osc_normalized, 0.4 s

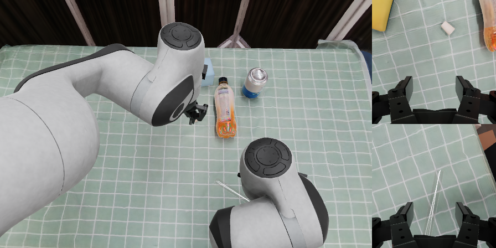R 327 -201 131, -7 -24 -97, -96 28 0, 53. L 526 25 154, -4 1 -100, -18 -98 0, 53. Camera 244 -5 843, 36 2 -93, 8 -100 1

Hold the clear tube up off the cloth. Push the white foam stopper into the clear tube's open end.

[0.002, 0.010, -0.150, -0.053, 0.008, -0.085, -0.10, 0.149, -0.146, -0.189, -0.002, 0.006, 0.326, -0.11]
